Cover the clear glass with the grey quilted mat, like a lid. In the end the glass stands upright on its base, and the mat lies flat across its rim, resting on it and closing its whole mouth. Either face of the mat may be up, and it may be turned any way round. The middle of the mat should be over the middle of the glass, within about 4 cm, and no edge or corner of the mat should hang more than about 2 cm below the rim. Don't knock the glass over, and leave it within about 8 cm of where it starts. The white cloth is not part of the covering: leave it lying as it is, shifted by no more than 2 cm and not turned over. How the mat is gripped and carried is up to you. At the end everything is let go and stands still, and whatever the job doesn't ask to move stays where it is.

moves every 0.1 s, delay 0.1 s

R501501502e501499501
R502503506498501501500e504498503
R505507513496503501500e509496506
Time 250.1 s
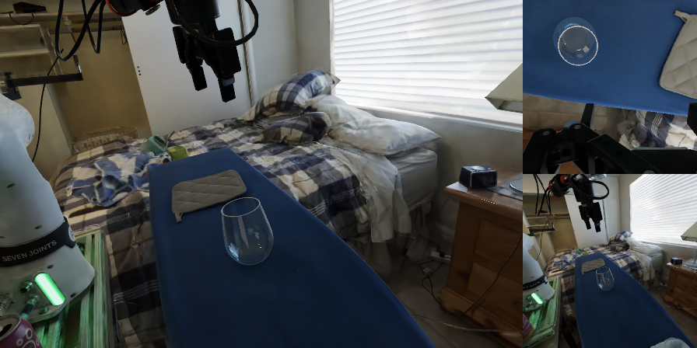C522 R479515382502597524440483578087e358441354

R509512522493505502500e516493511
R513518532489507502500e522490516
R516524541487509501500e529488521
R517531548485510501500e534487525
R515536554484511500500e537488529
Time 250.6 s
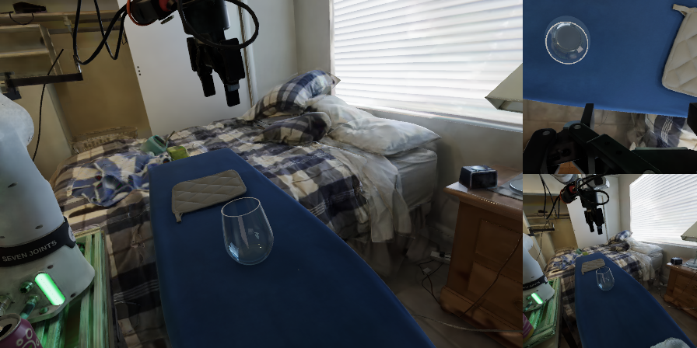C522 R481520392501599515445488583087e363439358

R512541560484511499500e540489532
R508546566484511498500e542491535
R502551571485510497500e543493538
R495555575487510496500e543496540
R488558577489509496500e542498541
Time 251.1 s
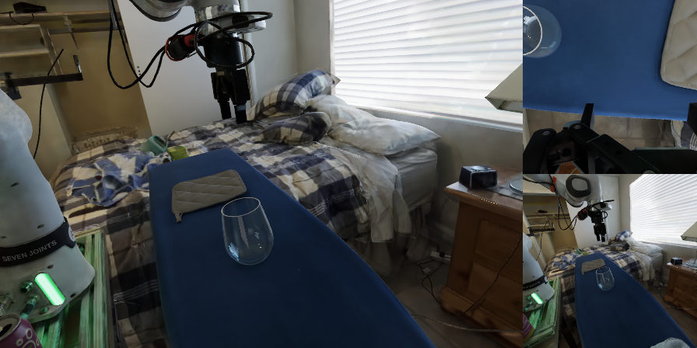C522 R481535417502600496456505590087e376435369

R479560578491508496500e541501541
R471561577493508496500e539504540
R463560575495507496500e536506539
R457558572496506496500e533508538
R452555566498506497500e530509536
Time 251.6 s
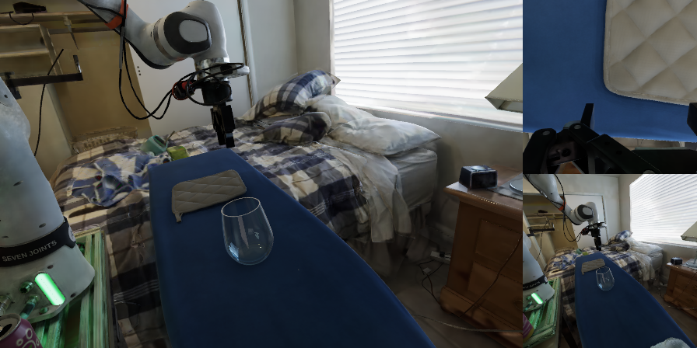C522 R469558446504599485465516592087e389436384

R450550560499505498500e527510533
R451545553501505499500e523510530
R454538545501505499500e520510526
R460531537502504499500e517509522
R469523529502503499500e513508517
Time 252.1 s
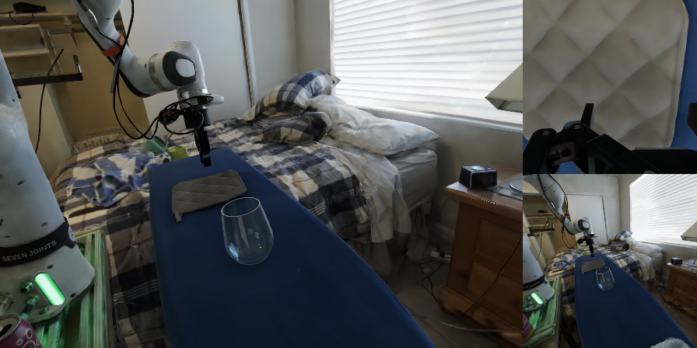C522 R448575466504599483470517594087e397439395

R481515520e510506511
R493508512e507504507
R500503507
R504501505
R504500505
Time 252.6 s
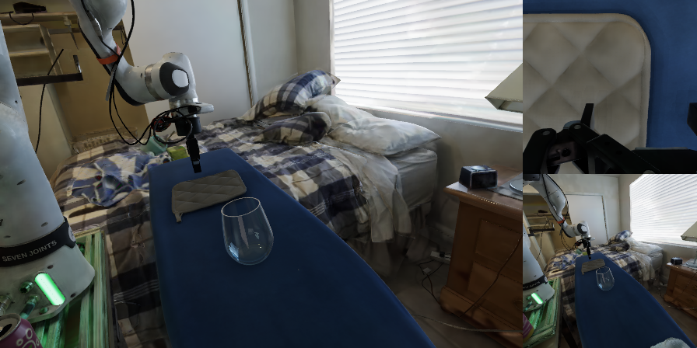C522 R440580471504599484472516594087e400440398

R504500504
R504500504
R504500504
R503500503
R501501502
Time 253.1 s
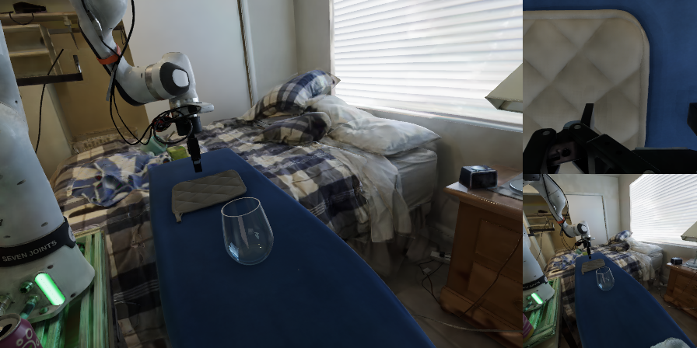C522 R441580472505599485472516595087e400440398

hold
hold
hold
hold
hold
R503501501500500500460
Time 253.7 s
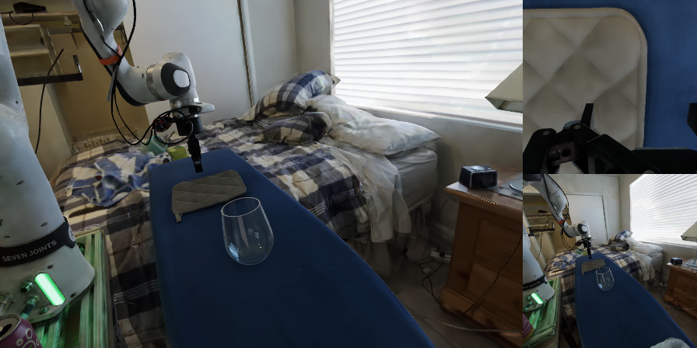C522 R441581472505599485472516595087e401440399

R505502501500500500460
R506503501500500501460
R507505501500501501466
R507506502499500501475
R507506502499500500484
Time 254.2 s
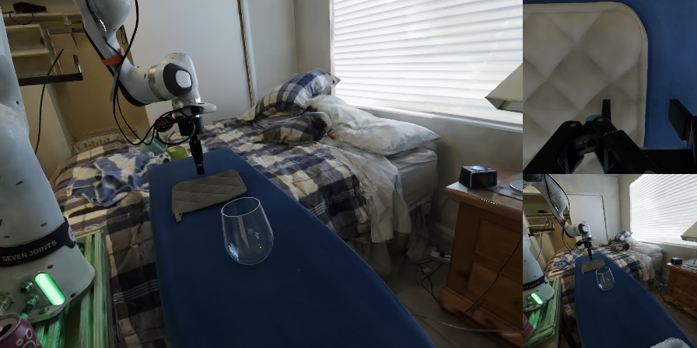C522 R443581473504599485473516595053e402441399

R506507502499500500493
R505508501
R505507500
R504507499
R504507499
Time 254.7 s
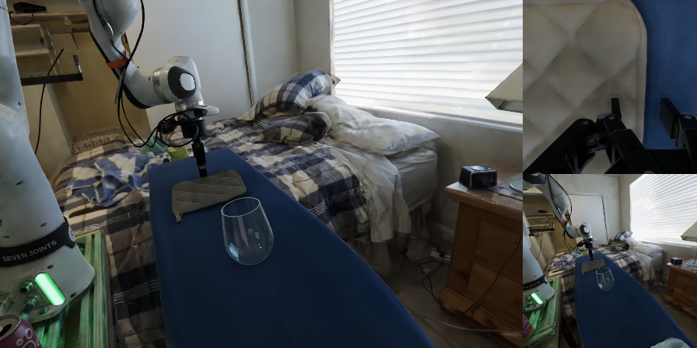C522 R444583473504599484473516595042e404442401

R503507499
R503507499
R502507499
R502507499
R502508499
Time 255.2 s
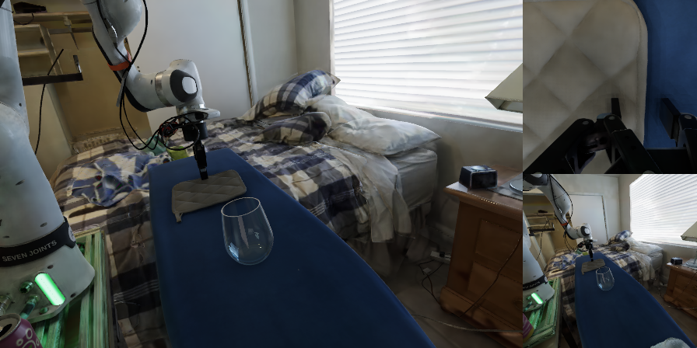C522 R444586473504599484473516595042e406443402

R502508499
R502509499
R502511498
R500500500
hold
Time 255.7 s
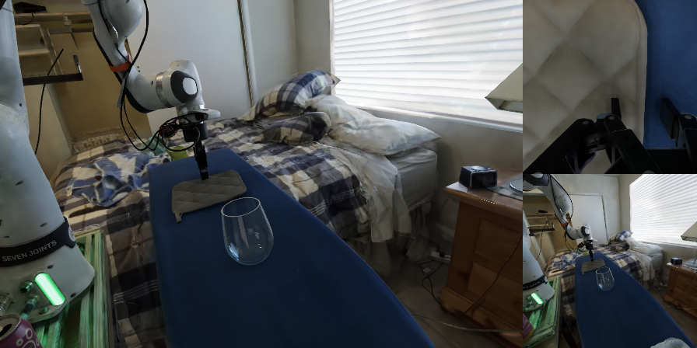C522 R445586474505599484473516595042e406443402

hold
hold
R500502499500500500460
R500504499500500500460
R499506500500500500460
R498508500500500500469
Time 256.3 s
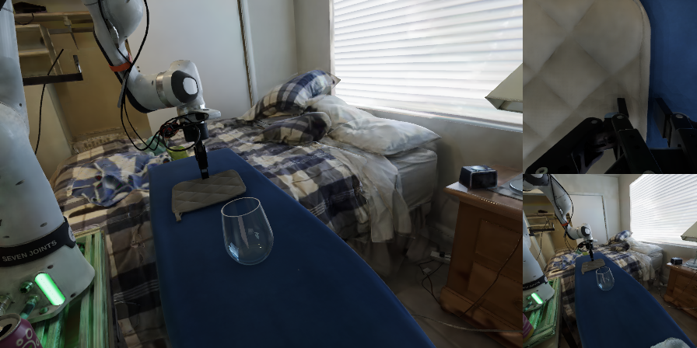C522 R445586474505599485473516595026e407443402

R497508500500499500478
R497509497499500501487
R498508495499500501494
R498507496499500500494
R498507496499500500494
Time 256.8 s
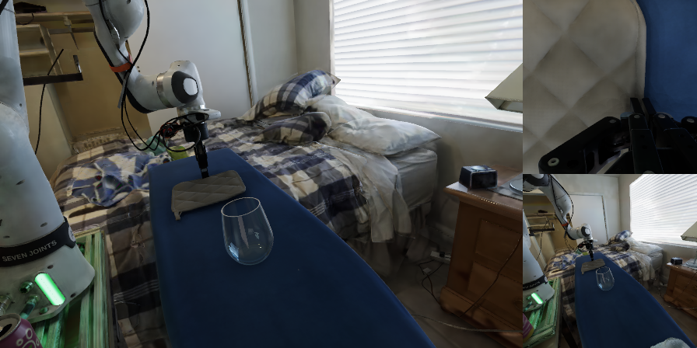C522 R445586475505599485473515595006e407444402

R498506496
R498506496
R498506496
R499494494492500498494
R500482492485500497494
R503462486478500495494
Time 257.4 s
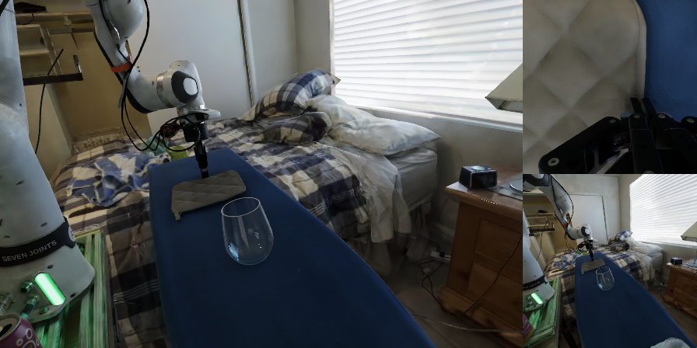C522 R445586474506598483473518595006e406444403

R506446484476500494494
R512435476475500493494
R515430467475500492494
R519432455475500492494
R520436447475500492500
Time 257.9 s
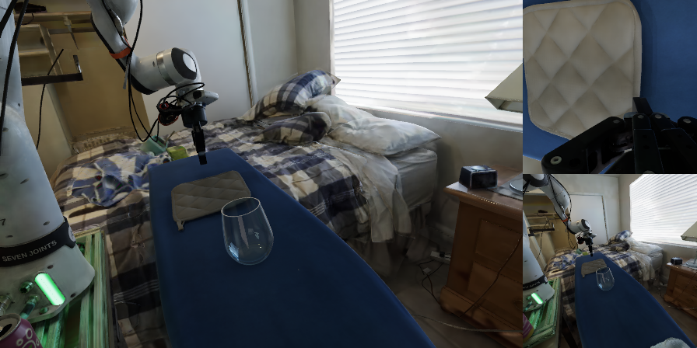C522 R448569466512588455475547585000e404443404

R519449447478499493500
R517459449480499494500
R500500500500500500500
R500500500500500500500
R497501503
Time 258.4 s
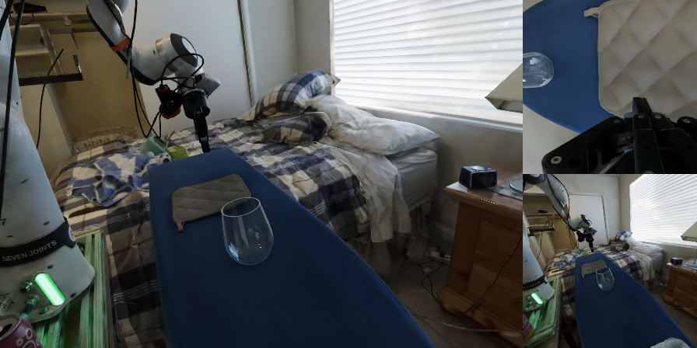C522 R455558453518577438480564574000e402442402

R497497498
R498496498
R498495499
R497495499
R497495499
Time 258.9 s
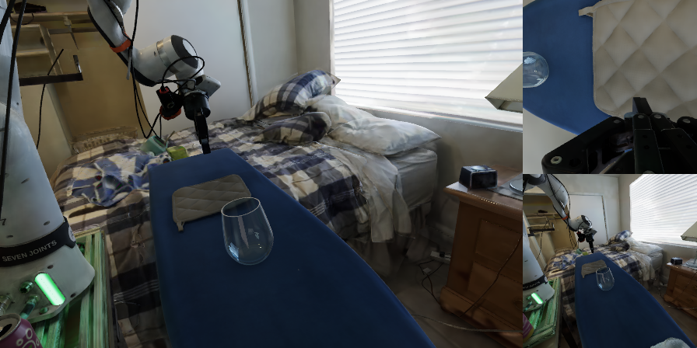C522 R455559454518577439480564574000e402442403

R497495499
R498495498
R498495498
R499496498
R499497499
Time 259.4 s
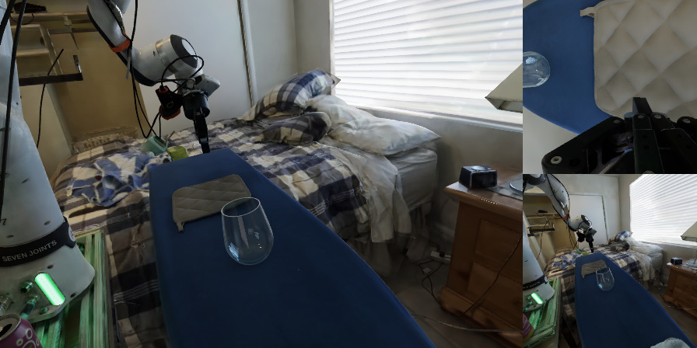C522 R454558454518577438480564574000e402442403

R498499499
hold
hold
hold
hold
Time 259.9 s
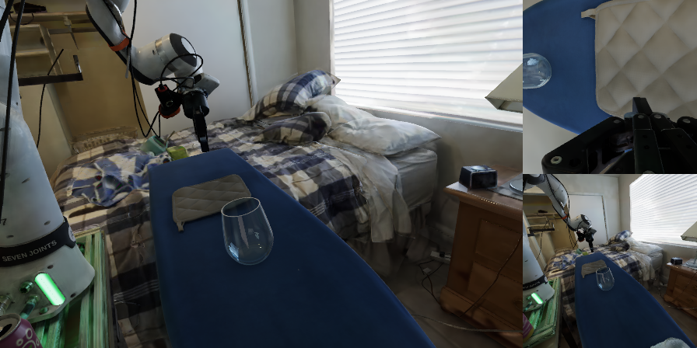C522 R454557454517577438480564574000e401442402

R494511505507499502540
R488520510515499504540
R485530513521499506539
R485534511524498507531
R492524504518498504522
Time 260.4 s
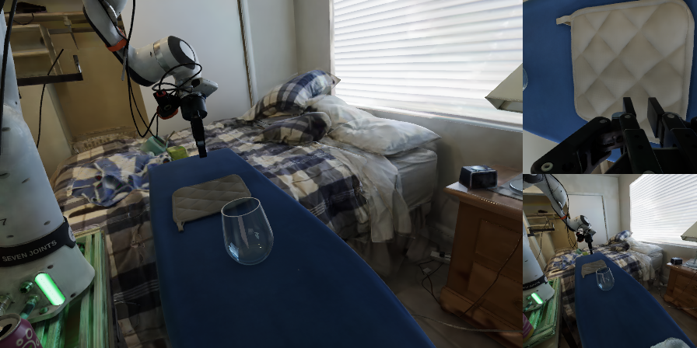C522 R450563458513585448478553582023e400441401

R494523501517498504514
R494522502517498503506
R493523504517498504500
R496517500513498502500
R497514499511498502500
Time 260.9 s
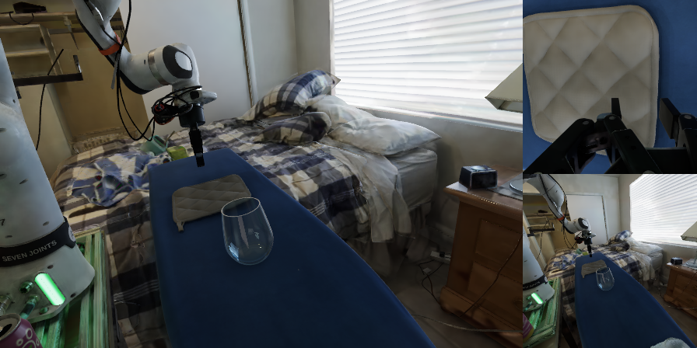C522 R447571461508594466475535591042e397439397

R498513500510498502500
R499512501510498502500
R500512500509498501500
R500512500509498501500
R499511500509498501500
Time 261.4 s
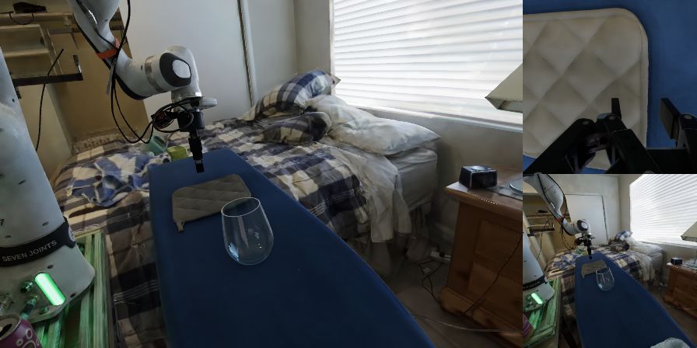C522 R445576461505597476474525593042e397438395

R499511500509498501500
R500508499507498501500
R501505498505498500500
R502503498503498500500
R502502498503498499500
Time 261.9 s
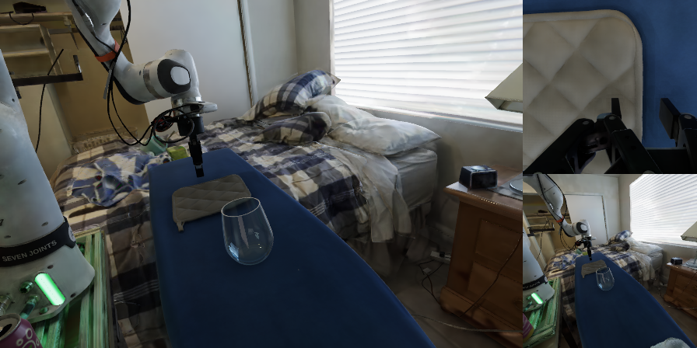C522 R444579462503598482474519595042e397438394

R502501498503498499500
R502501498503498499500
R502501498
hold
hold
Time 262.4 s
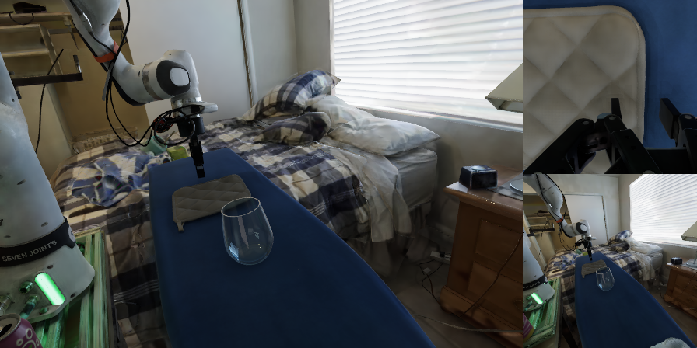C522 R445579461504599484473517595042e396438394

R498500501
R498500502
hold
hold
hold
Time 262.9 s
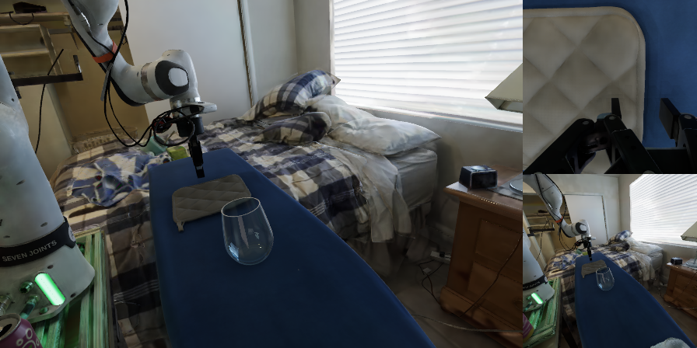C522 R445579461505599484472516595042e396438393

hold
R503502501
R505504501
R505504502
R507506502
R508508503
R507509503
R508511504
